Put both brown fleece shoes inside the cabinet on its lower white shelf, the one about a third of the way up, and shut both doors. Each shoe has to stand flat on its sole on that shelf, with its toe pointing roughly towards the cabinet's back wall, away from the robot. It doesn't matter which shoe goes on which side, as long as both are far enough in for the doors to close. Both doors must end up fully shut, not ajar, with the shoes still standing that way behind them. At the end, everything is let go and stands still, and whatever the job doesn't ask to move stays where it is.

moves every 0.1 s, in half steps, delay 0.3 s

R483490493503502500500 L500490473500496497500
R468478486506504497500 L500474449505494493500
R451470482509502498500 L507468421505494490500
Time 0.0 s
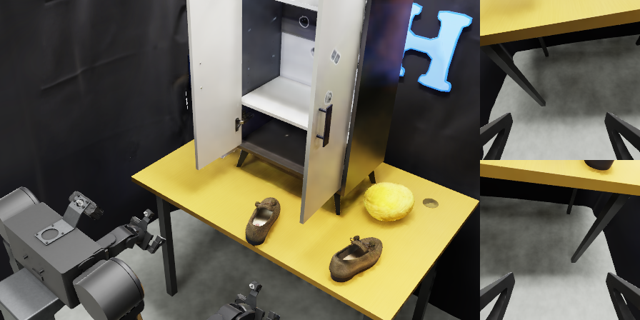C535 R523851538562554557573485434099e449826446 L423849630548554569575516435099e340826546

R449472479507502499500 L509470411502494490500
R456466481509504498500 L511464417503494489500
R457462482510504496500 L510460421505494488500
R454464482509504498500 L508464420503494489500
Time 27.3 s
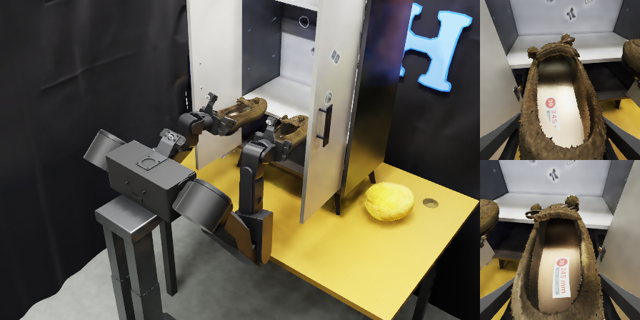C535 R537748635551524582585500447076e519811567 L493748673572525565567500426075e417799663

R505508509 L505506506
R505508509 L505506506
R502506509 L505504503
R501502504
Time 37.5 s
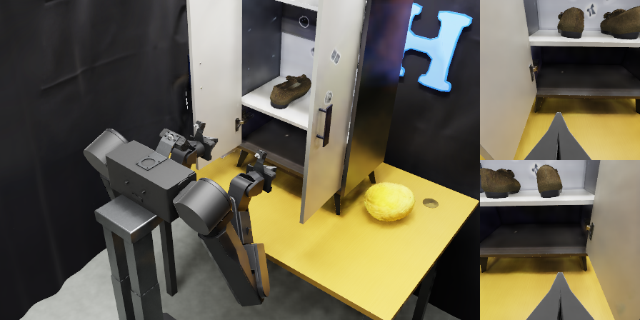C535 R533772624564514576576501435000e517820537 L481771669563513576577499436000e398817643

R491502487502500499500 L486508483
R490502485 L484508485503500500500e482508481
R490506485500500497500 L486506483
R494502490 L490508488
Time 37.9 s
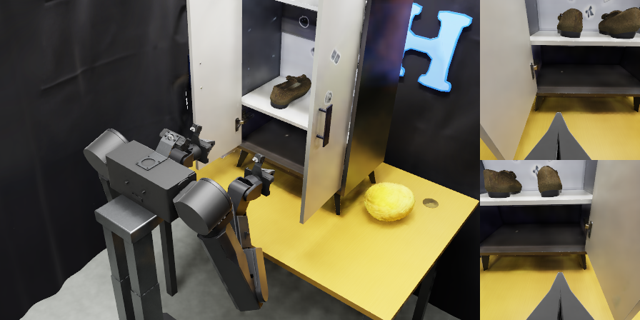C535 R531773621564512576577502436000e515821533 L479772667564512576577499436000e394819640

R499500493 L495502491
R502496496 L498500494
R500496497 L498502494
R500496497 L498502494
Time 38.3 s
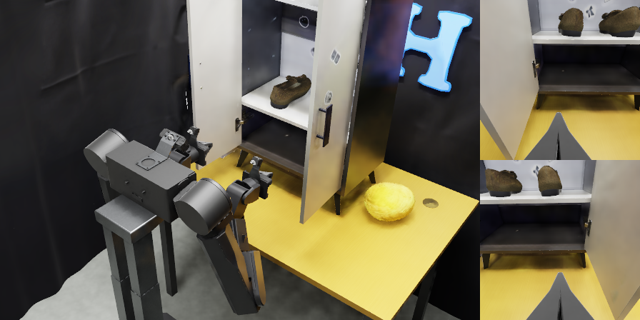C535 R530774620564512576577501436000e514822531 L477773666563511577577500436000e392820638

R500496497 L498502494
L498502494
hold
hold
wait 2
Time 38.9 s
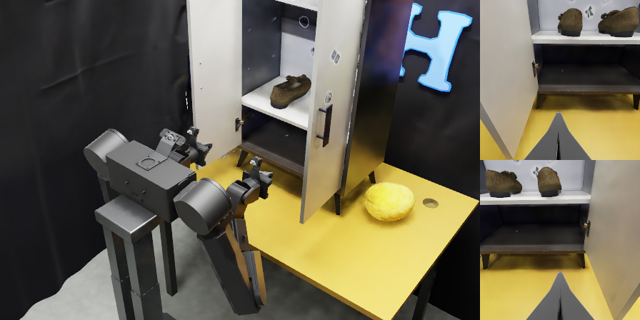C535 R530774619564511576576501436000e515821530 L477773665564511576577500436000e391819638

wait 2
R516502476498494501500 L478502508498506501500
R532504452497490503500 L459506517497510503500
R534502450 L459502519
R531502453497496500500 L460496521498504501500
R532504454500488506500 L459498519494510500500
R553506429493492501500 L436500533500508503500
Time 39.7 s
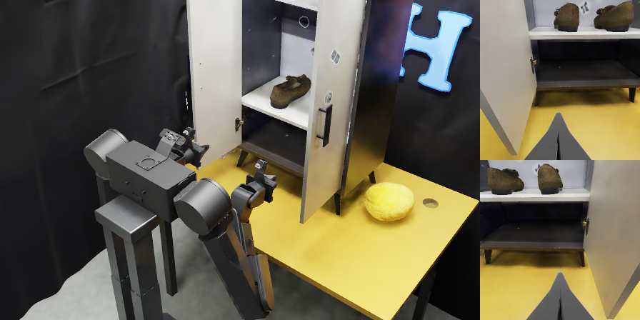C535 R533775614561513578579500439000e520817521 L473775666567514573573501432000e383816641

R535500449494496500500 L454498523
R535498457497492500500 L455496528501506502500
R542500459500484503500 L455494533497514500500
R568504437492490494500e512394369 L429494552506510508500
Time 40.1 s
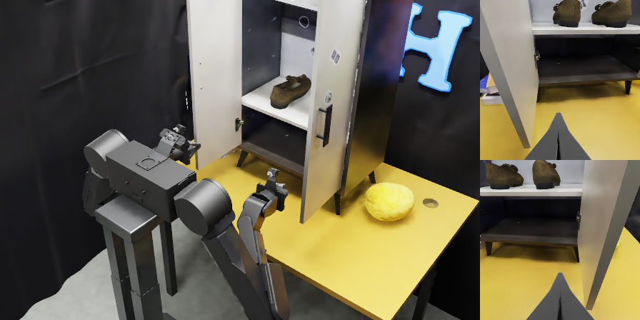C535 R540776604555516582583500445000e528806502 L465776669572517567568500427000e367807646

R550504457495496497500e495436420 L453492537505506503500e415434493
R562512465498496501500 L455496543503508503500e425434483
R569512470498484504500 L457498555497516497500
R599516453490488495500 L433500585507510505500
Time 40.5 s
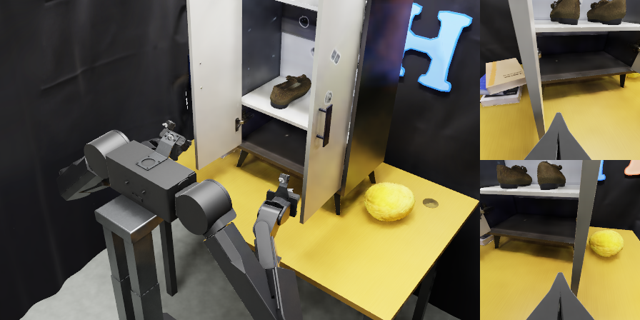C535 R546774596544516588589500455000e532790482 L456777674579518559560500420000e347792648

R579512467493498498500 L453504571502502506500
R575516499494498502500e514484504 L488506573501502504500
R563508533500484503500e534496531 L521502571500516500500
R578498533503492500500 L517496582503510500500
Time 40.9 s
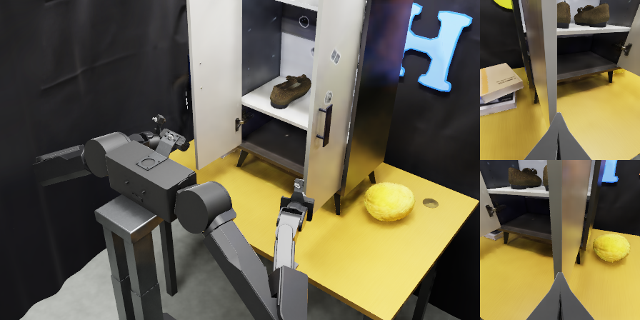C535 R555774591532516593595500468000e533775471 L449775680587516547547499412000e333775646

R569500541500496500500 L526496580503502500500
R543504560500492503500 L550500559499506498500
R536494558503494503500 L553494550499506496500
R523496546504500505500 L543498532
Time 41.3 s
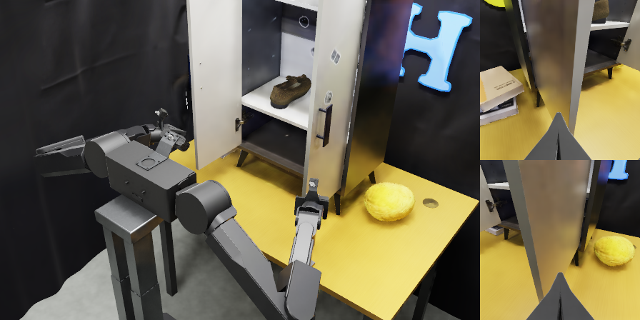C535 R563776596522517596597499477000e538773474 L452776690591518537538501407000e334771651

R502504540 L540500513
R487498540 L544494497
R478490539506498500500 L545490491
R471488543506498500500 L548490485
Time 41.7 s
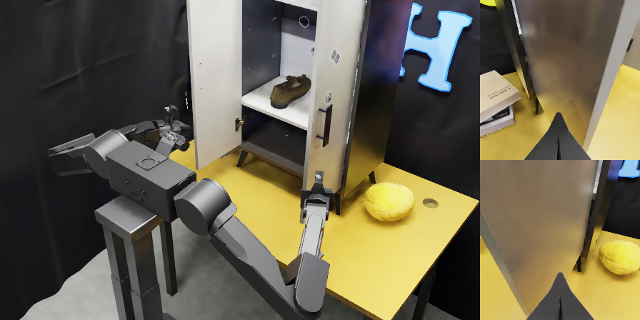C535 R566777606518519596598500482000e543776483 L460776695592518534534501406000e342775657

R465484545506500500500 L553488482
R457484552507498502500 L562486471498500494500e566556510
R449484557507498502500 L567484467498498494500e573558509
R452484561507500502500 L572482468498500491500
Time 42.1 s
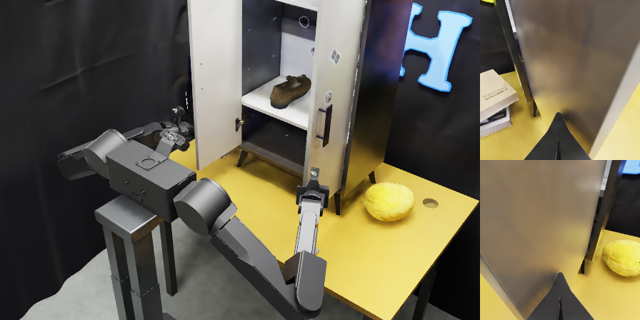C535 R564778612520520596598500480000e544782490 L467778695591519536537501407000e349782659

R452482564508500501500 L570482472502500493500
R459482572507502499500 L573482480500496494500
R461482578507504502500 L579484482498494494500
R466482584507504502500e490550608 L583482487499494493500
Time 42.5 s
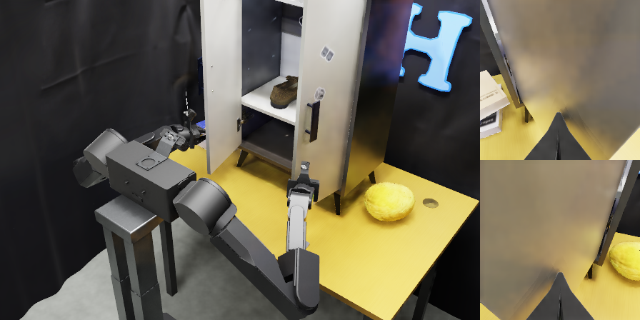C535 R558779621523520595597500477000e544790501 L477778691590520539540501408000e361791661

R472484584505506503500e485542609 L584484491498494494500
R484488587504510505500 L582488504497490497500
R494490589504512502500 L583490511497488497500
R501492562504508502500 L559494510497494497500
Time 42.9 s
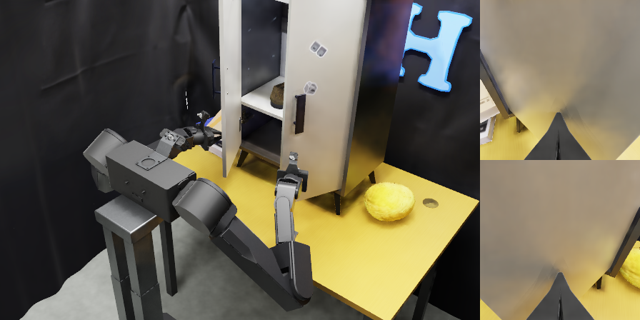C535 R551777634528519594596499472000e543798517 L490777688588518545545501411000e377797663

R503498563501508504500 L560496515497492497500
R513498571498514501500 L563496525499486498500e584510497
R507494567501508502500 L564492514497492497500
R510494570503508503500 L565492515496492498500
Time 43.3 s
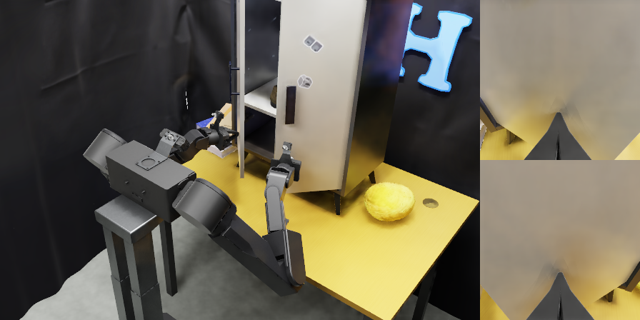C535 R549776646534517592594500465000e541803534 L501776689585517551551501414000e392801663

R521498571500516503500 L566494531500486500500
R516498562500512503500 L556492523499490498500
R515498564500508503500 L555494524496492498500
R528500560500512500500 L552494537499488498500
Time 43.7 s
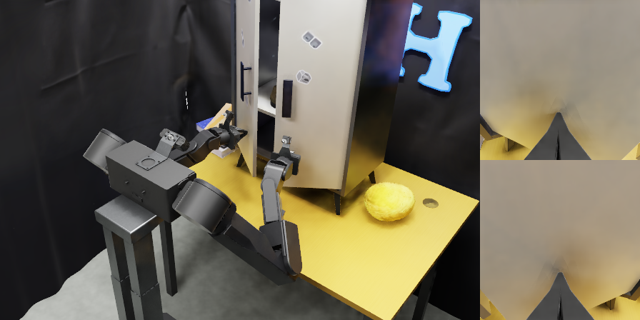C535 R551776656542517589590500457000e539803545 L511776692580517557558501419000e403802663

R536498567498514501500 L558490540499486498500
R530496563500512503500 L554490536497488500500
R531496549500510500500e486486554 L543492535499490498500
R529500541498510501500 L536492533500492500500
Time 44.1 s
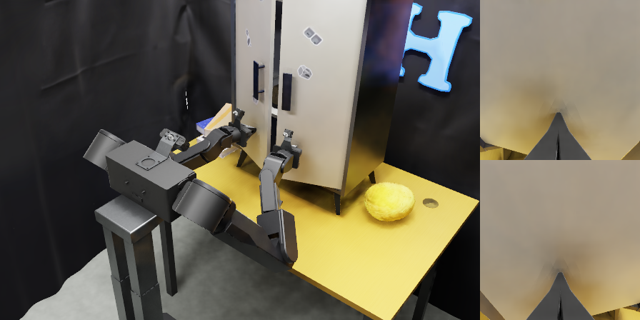C535 R555777666549517585587500450000e537801557 L519777698576517563564500423000e414800663

R508498506500508506500 L506492508
R491490477 L480486483
R472484455 L462486461500500497500e477524485
R468492446 L454492458e469528482
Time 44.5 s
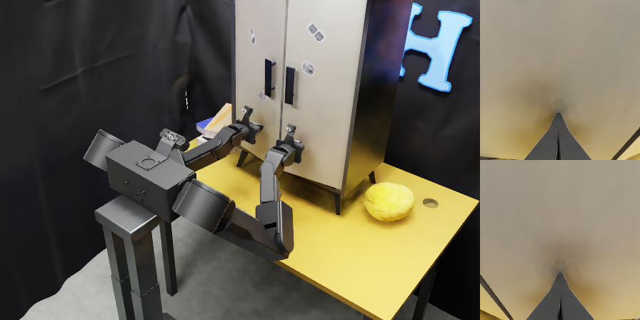C535 R559778673555518582583499444000e535800564 L525777703571518568569500428000e421798662

R474502448 L457500465
R481498471 L471488488500498497500
R483494480502500499500 L477484491
R485498479 L477490488
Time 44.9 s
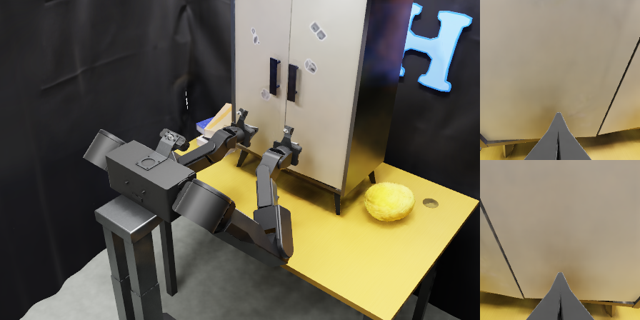C535 R556776666556518581582501443000e535802561 L519777696571518568569501428000e417801661

R483504477 L474494488
R488504479 L479496491499498498500
R491502484 L485494492
R491500487 L488496492
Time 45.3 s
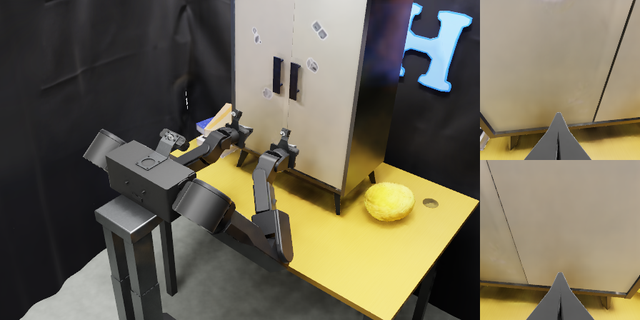C535 R553774661556517581582500443000e535804557 L514775694571517568569501428000e414803660

R490504485 L485496495
R490504485 L485498495
R492504488 L486496496
R495502494 L492496499
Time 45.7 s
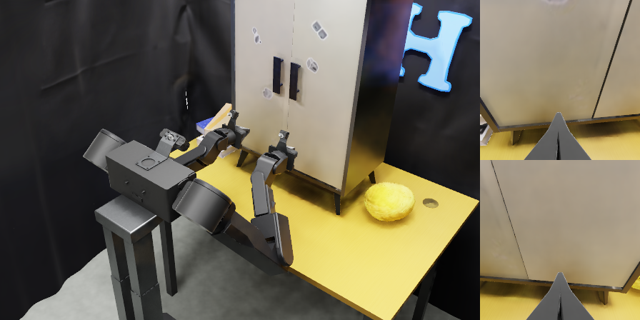C535 R551774658556517581582500443000e535805555 L511775692571517569570500428000e412804659

R497504497 L496496501
R499506498 L498498504
R499506498 L498498504
R499506498
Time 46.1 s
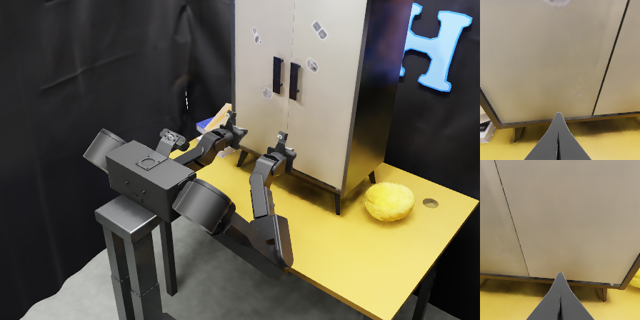C535 R550774656556517581582500443000e534805554 L509775691571517569570500428000e411804659

R497504500
R500504500
hold
hold
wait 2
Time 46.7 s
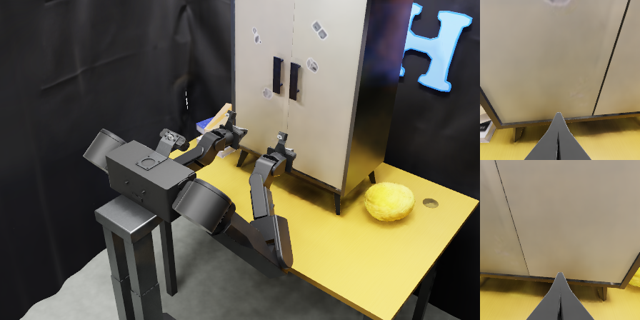C535 R550774655556517581582501443000e534806553 L509775691570517569570500428000e411804659

hold
hold
hold
hold
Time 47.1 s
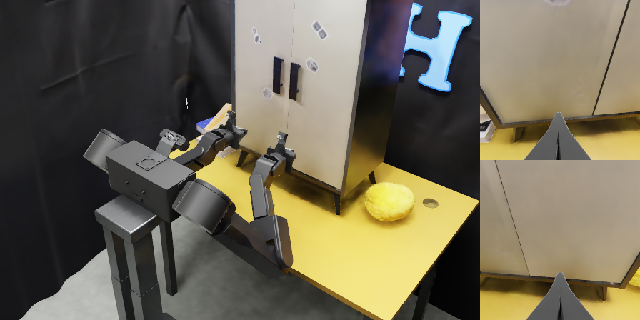C535 R550774655556517581582501443000e534806553 L509775691570517569570500428000e411804659

hold
hold
hold
hold
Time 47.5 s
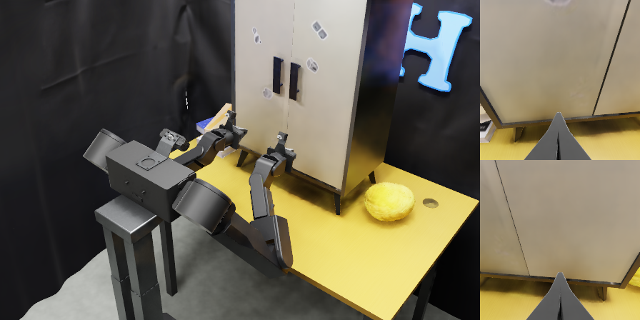C535 R550774655556517581582501443000e534806553 L509775691570517569570500429000e411804659

hold
hold
hold
hold
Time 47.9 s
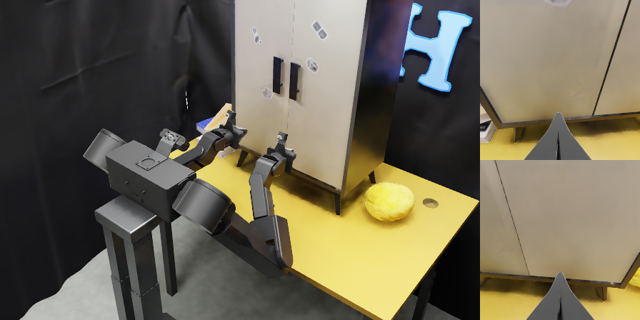C535 R550774655556517581582501443000e534806553 L509775691570517569570500429000e411804659

done
